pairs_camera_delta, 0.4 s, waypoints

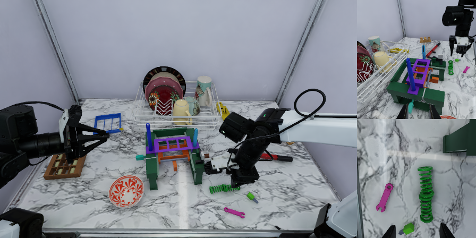R 174 193 626, -19 76 63, -8 -65 76, 46. L -218 49 547, 88 -12 46, 42 64 -64, 24. Camera 652, 2 -77 -64

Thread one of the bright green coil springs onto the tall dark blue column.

R: position x=-23 y=+9 z=+26 rotation rx=-1.1 ry=-7.4 rz=-0.4 grip=+1 | L: position x=+0 y=+0 z=+0 grip=-1
